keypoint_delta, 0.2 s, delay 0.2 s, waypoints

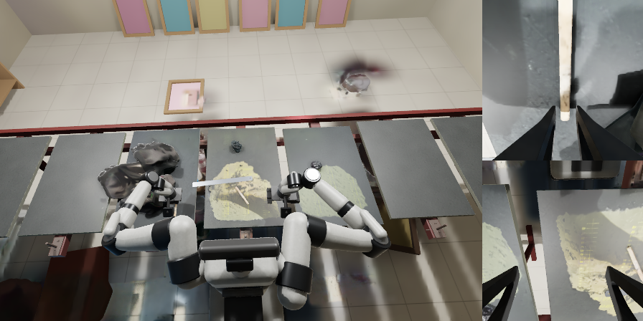R 152 1065 440, -2 100 -1, -100 -2 -1, 89. L -356 1177 487, 1 100 -2, -100 1 -4, 20. Camera 1196, -2 85 52, 100 2 0

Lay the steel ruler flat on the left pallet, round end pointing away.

R499502498500499500500499500 L501488500494500500503500501
